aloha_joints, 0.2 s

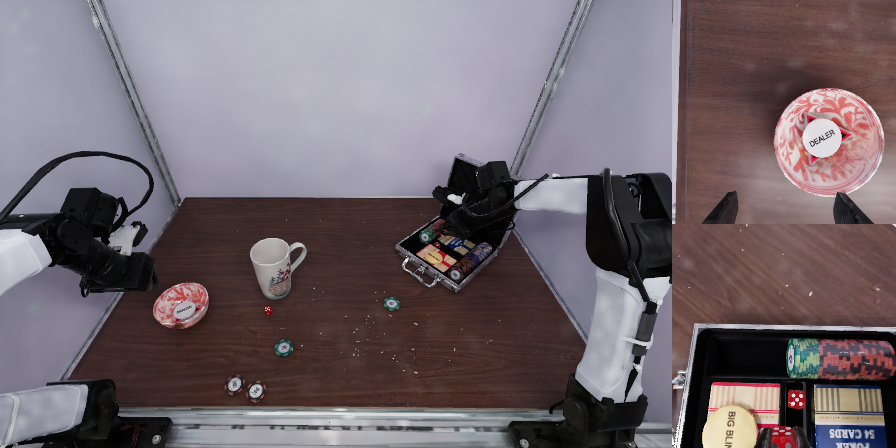R joints 6 113 80 -25 -21 -31, 478 -287 97, 46 41 -79, 69 -73 2, 15. L joints 2 60 49 -55 0 0, 238 409 151, 41 1 -91, 4 -100 0, 57. Camera -178 6 652, 77 1 -63, 1 -100 0
[0.042, 1.051, 0.857, -0.959, 0.001, 0.003, 0.60, 0.103, 1.974, 1.405, -0.429, -0.371, -0.547, 0.15]

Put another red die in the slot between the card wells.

[0.042, 1.051, 0.857, -0.959, 0.001, 0.003, 0.59, 0.083, 2.040, 1.399, -0.407, -0.355, -0.542, 0.00]
